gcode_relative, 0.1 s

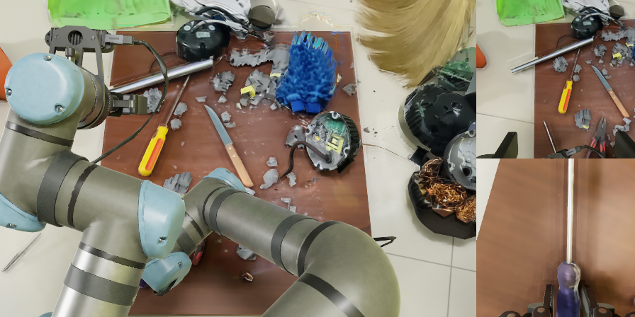R 245 258 18, 0 -1 -100, 37 -93 0, 28. L 375 264 421, 47 1 -89, 0 -100 -1, 87. Camera -112 39 1263, 43 2 -90, 4 -100 0

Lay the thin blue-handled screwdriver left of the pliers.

T1 G91 G1 X0.0 Y0.0 Z0.0 A0.0 B0.0 C0.0 S42.0
